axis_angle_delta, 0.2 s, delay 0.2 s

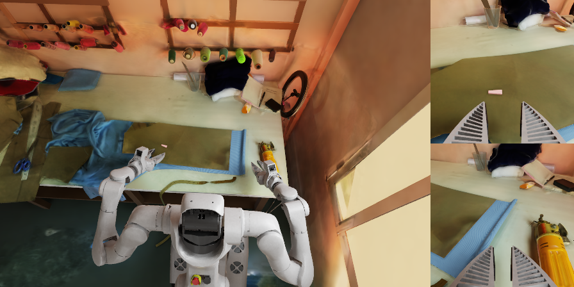R 387 -240 88, 76 30 -58, 36 -93 -1, 27. L 427 302 79, 75 -26 -61, -33 -95 0, 55. Camera -188 -49 1220, 52 3 -85, 6 -100 0

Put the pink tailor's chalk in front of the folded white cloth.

right position: 5.9 -1.1 1.4; rotation: -0.49 0.69 -0.53 3.3; gripper: 2.8
left position: 4.1 0.2 -0.6; rotation: 0.46 0.87 0.18 11.0; gripper: 5.5
